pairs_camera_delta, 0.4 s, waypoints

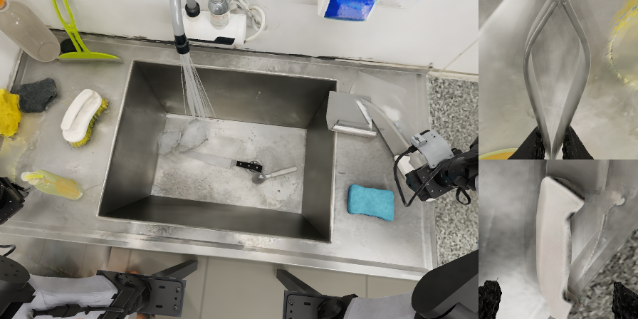R 434 39 718, 8 10 99, 88 -48 -2, 76. L -520 81 731, -4 0 100, -65 -76 -2, 14. Camera 1153, 0 -25 -97

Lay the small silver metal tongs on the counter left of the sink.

R: grip=-1 | L: position x=-13 y=-3 z=+25 rotation rx=+0.8 ry=-3.0 rz=-0.8 grip=-14
